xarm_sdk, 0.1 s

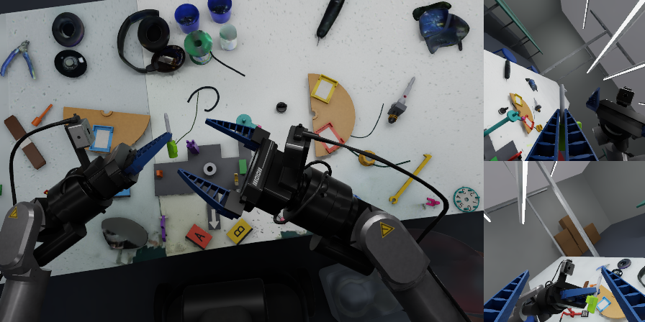R 348 -8 374, 51 85 15, 78 -38 -50, 101. L 395 63 275, 48 -86 17, -51 -12 85, 6. Camera 241 -57 859, 17 -2 -99, -11 -99 0
right.set_servo_cartesian([348.4, -8.1, 373.8, -73.2, -58.6, -45.2])
right.set_gripper_position(850)
left.set_servo_cartesian([395.2, 62.6, 274.7, 79.0, -29.9, 35.0])
left.set_gripper_position(54)

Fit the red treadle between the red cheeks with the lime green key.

right.set_servo_cartesian([348.9, 13.0, 346.4, -78.3, -49.9, -41.1])
left.set_servo_cartesian([395.2, 62.7, 274.5, 78.9, -29.8, 35.0])
left.set_gripper_position(0)
